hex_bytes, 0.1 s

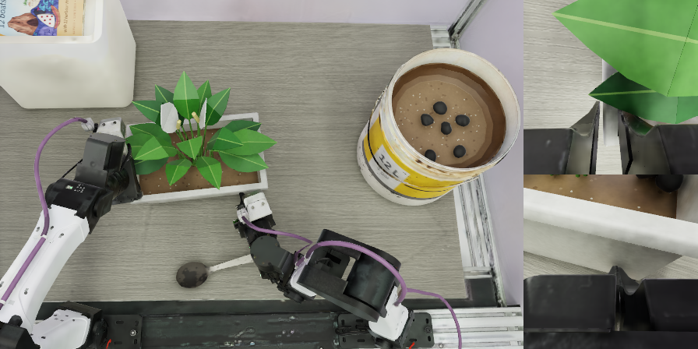R 1 1012 281, -36 15 92, 93 -4 37, 0. L -228 947 284, 6 86 51, 98 -14 12, 14. Camera 1054, 4 95 31, 100 -4 0

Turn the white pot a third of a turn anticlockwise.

7FF80F8078108017FFFFF7DE8067FE8108097D2FFF
